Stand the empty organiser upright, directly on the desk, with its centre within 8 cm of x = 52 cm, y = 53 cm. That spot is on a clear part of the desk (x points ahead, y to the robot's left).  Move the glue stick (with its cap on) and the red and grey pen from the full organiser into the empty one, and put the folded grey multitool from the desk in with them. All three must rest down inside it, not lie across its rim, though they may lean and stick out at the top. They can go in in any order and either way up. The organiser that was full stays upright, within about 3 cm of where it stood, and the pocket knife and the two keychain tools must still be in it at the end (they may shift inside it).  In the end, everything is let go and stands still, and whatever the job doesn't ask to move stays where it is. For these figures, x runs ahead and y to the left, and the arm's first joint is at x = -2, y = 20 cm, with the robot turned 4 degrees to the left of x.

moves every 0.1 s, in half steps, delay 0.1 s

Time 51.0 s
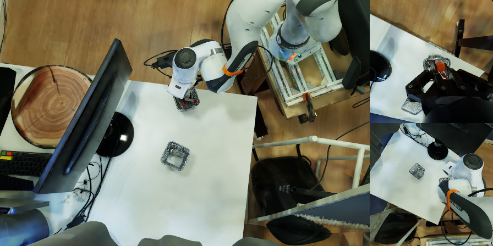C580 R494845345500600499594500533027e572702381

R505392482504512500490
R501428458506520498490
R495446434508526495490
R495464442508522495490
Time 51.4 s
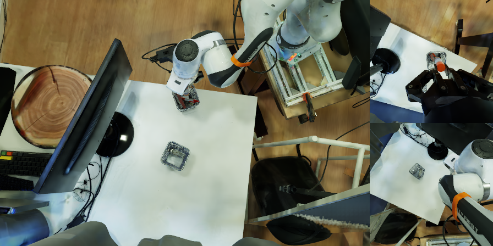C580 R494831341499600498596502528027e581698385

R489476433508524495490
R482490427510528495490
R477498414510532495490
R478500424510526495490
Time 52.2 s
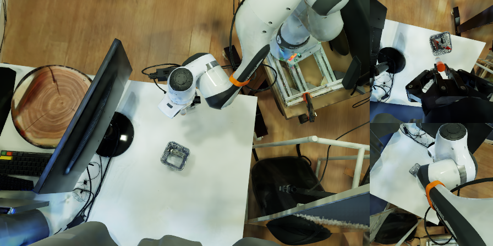C580 R490829318500600500600500505027e574702377

R475498420510528497490
R473498418512530497490
R473496410512532497490
R476496424512528497490
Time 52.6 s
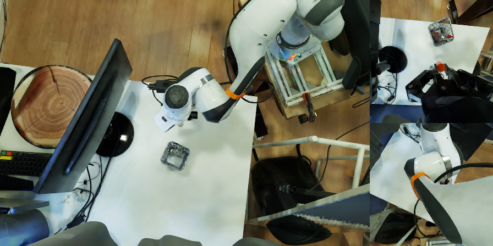C580 R488830307501600501600499493027e569706371

R475498420510528497490
R473498416512530497490
R471498408512532499490
R476496422512528499490
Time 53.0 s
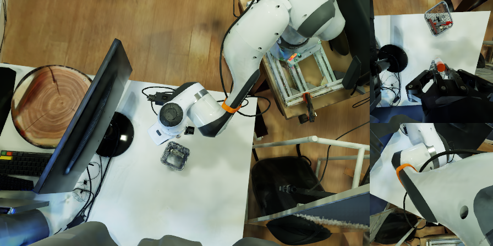C580 R485830295502600502598498480027e564711365

R476498426512526499490
R477498436512526499490
R477496440510524499490
R480494447510522499490
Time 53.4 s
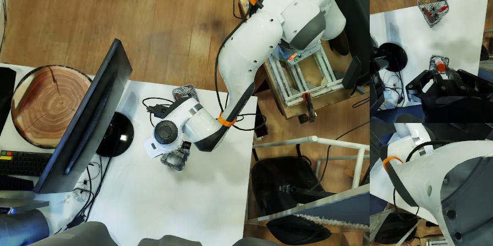C580 R483831284503600503596498470027e560717359

R484494455510518499490
R489492465510516499490
R492492471510514501490
R494490474510514501490
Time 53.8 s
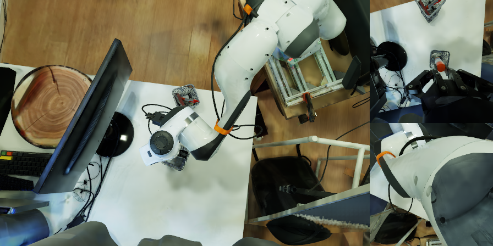C580 R481831279504600503594498465027e558721355

R494490476510512501490
R494490478510512499490
R494490480510512499490
R495492482510512501490
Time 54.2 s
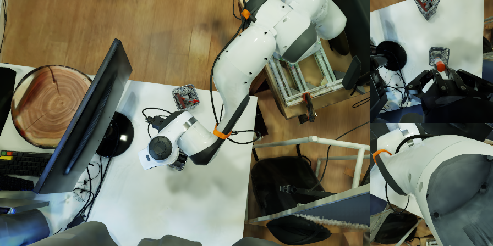C580 R480831276504600504593498462027e557723353

R497492488510510501490
R499490492510508501490
R502490498510506501490
R502488500508506501490
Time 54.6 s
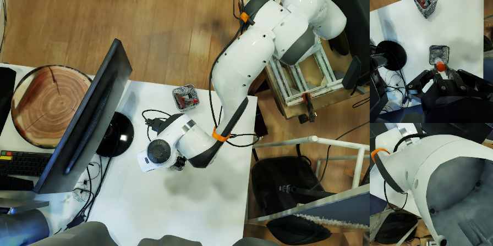C580 R479832274504600504592498461027e556725352

R502488500508506501490
R502488502508506501490
R502490500508506499490
R500494500506504500490
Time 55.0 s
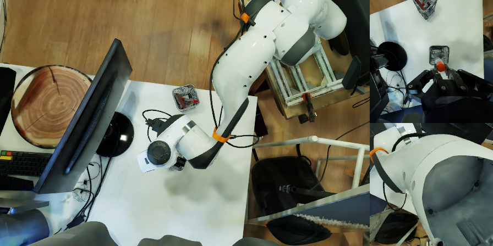C580 R480830274504600506591499459027e556725351

hold
R496502502
R498504502
hold
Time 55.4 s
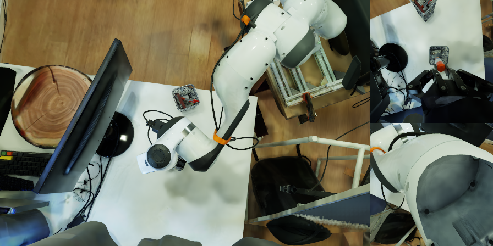C580 R479830274504600508591500458027e557726350

hold
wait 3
R500512498
R500528494
R500558494
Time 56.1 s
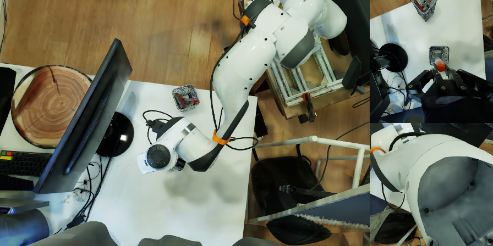C580 R479831274504600508591499458027e556727350

R497582492
R495574490
R493582489
R493586489
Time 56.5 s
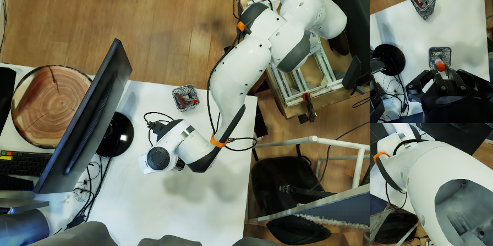C580 R480842275506599510591499458027e554731348

R493568489496500504490
R493574491496500504490
R493576491496500504490
R495564490496502504490
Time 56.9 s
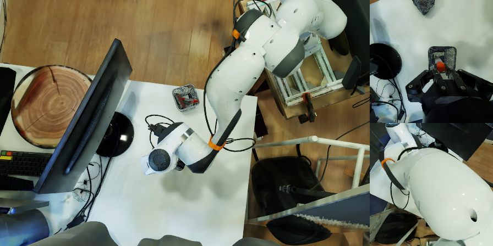C580 R480853275506599510591499458027e552735346

R495552490496502504490
R495536492494500504490
R495524492494500504490
R495514492494500504490
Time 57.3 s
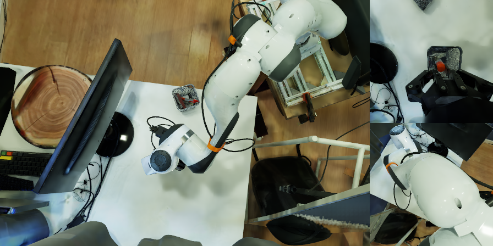C580 R480860275505599510591499458027e551738344

R496508494
R496506494
R496504494
R498506494
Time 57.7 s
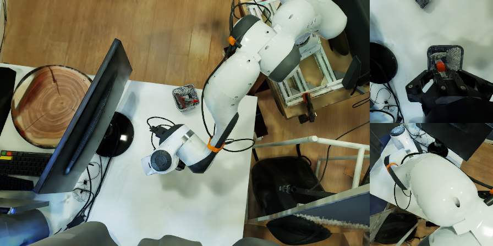C580 R480860274505599509591499458027e551739344

R500506498
R502504502498500500514
R504502504500500500509
R504502504500500500509
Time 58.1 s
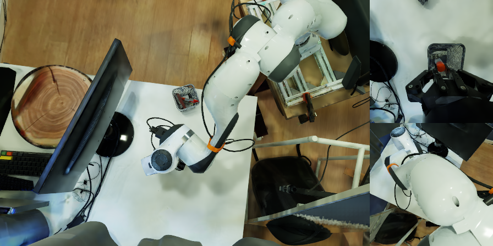C580 R479861274504600508591500458033e551739344

R504500504
R502498502
R502496502
R502494500
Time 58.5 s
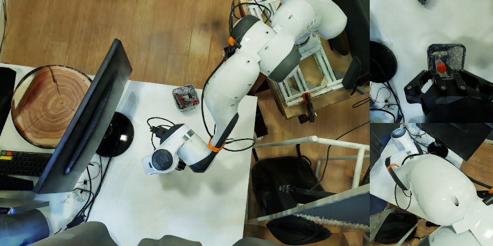C580 R480861274504600508591500458035e551739344

R500494500
R502494500
R502496502
R502496502
R502480500
R500466500
R507442511500492498500
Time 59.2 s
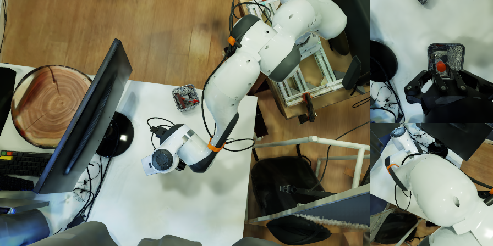C580 R479860273503600507591500458035e551737345

R514424525500482498500
R528432548502468496500
R538446569500454494500
R543464583499446492500
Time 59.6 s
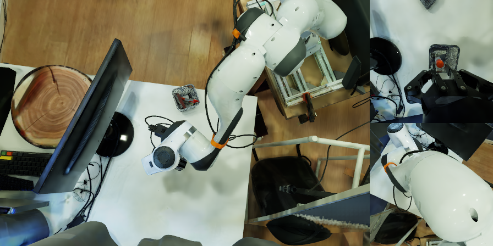C580 R480850276501600507595501468035e554730349

R543474589497444492500
R541480587496442494500
R541480585494442496500
R543480581494440496500
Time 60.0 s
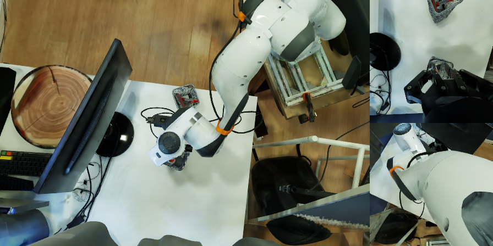C580 R486847288502600507600498494035e557721356

R543478581494440496500
R540478579494440496487
R536478579494442498487
R534480578494442498489
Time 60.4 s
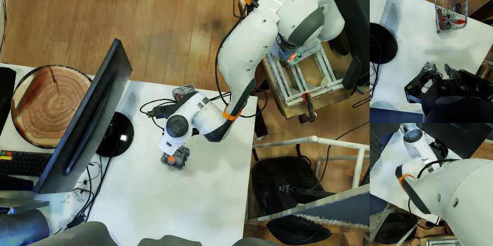C580 R492845299503600506597496522023e561713364

R534482578494442500500
R534484576494440500500
R532484576494440500500
R530486574494442500500
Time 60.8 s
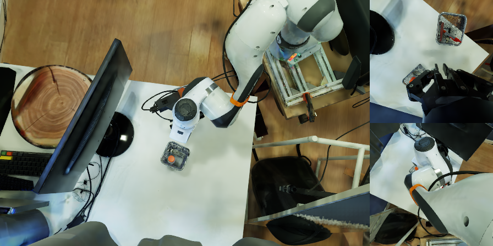C580 R498844310502600505587496548022e566707371

R528486574492442501500
R528486572492442501500
R528488568492446501500
R520488547492460501500
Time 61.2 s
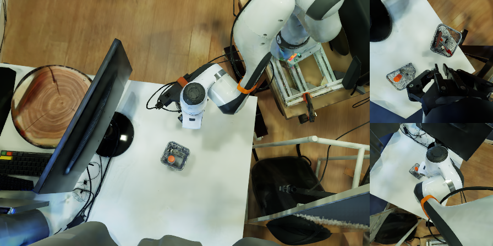C580 R503843322501600504570496571022e572703377

R515488537492466501500
R512488527492468499500
R508488523494470498500
R504490520494474498500
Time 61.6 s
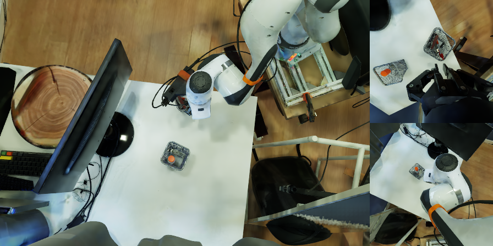C580 R507843328501600504558496581022e576700380

R499490514492480501500
R497490510492482501500
R497490510492484501500
R497490508494484500500
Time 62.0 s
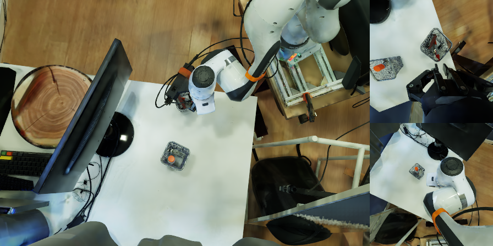C580 R508843332500600503551497586022e578699381

R497490508494484500500
R494490504494488500500
R490490499492492501500
R488490495492494499500
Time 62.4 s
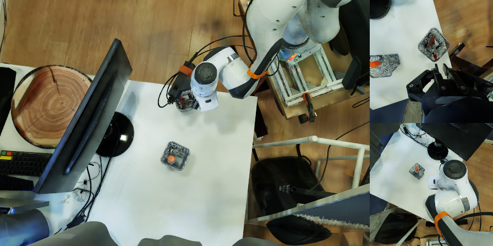C580 R510843334500600503546497589022e580699382

R485492491494496498500
R485492489494496500500
R485492489494496500500
R485492491
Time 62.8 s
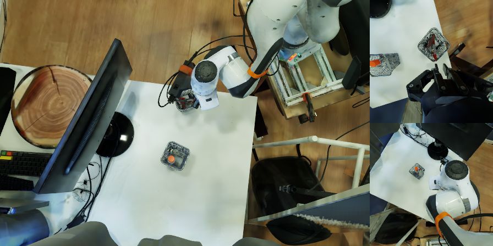C580 R509842334500600502545498589022e580698383

R487494493
R492496495
R494498494
R498500494
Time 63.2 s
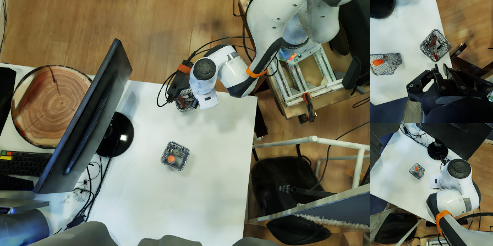C580 R508841333500600500544500590022e581698383

R500502496
hold
R500504500
R500504500
R500504500
R500504500
R500504500
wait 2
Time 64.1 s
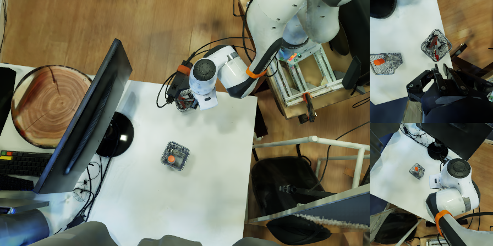C580 R508842333500600500544500590022e580699383

hold
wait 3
R489508507
R477518512
R455536520
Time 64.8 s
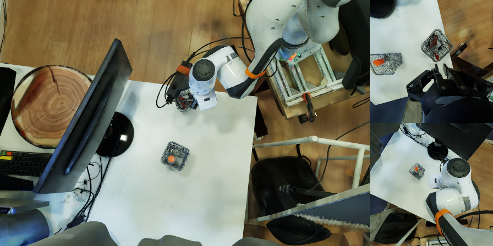C580 R507842333500600500544500590022e578699382

R438552525
R441550521
R451558514
R464560507500494502500
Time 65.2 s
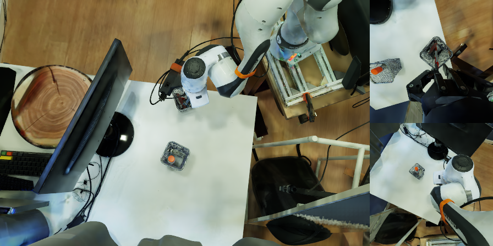C580 R501848337502600500546499589022e571702381

R476546500500492504500
R484544499500492504500
R486540499500494504500
R488536499500496504500
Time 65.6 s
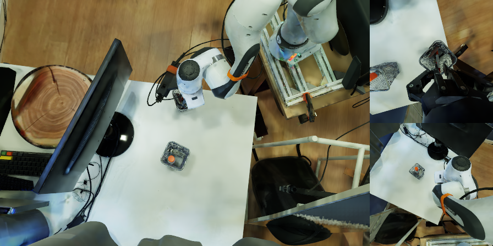C580 R499855337502600501545498589022e565705379

R490526499500496504500
R492522499500496506500
R492520499498496506500
R494520500498496506500
